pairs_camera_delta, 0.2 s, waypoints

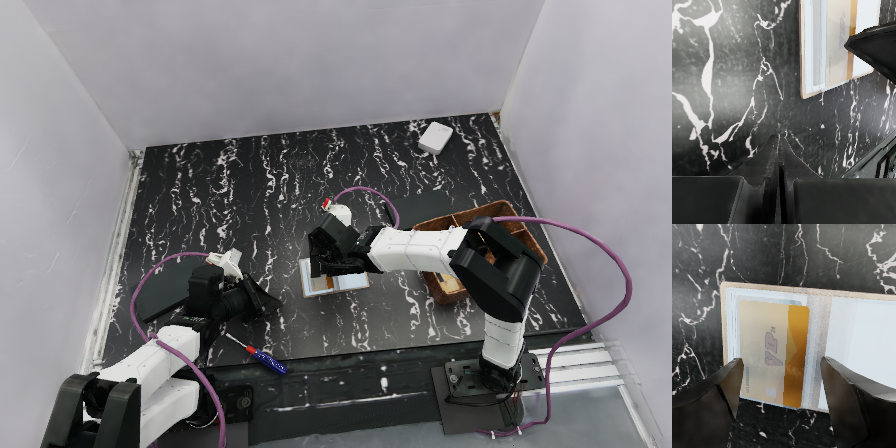R -23 103 945, -33 5 94, 94 -7 33, 60. L -140 179 904, 57 -18 80, 68 -45 -58, 0. Camera 891, -2 -54 -84

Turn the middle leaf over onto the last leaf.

R: position x=-3 y=+7 z=+5 rotation rx=-1.3 ry=-2.0 rz=+0.7 grip=+1 | L: position x=+2 y=+0 z=+0 rotation rx=+0.6 ry=+0.4 rz=+0.1
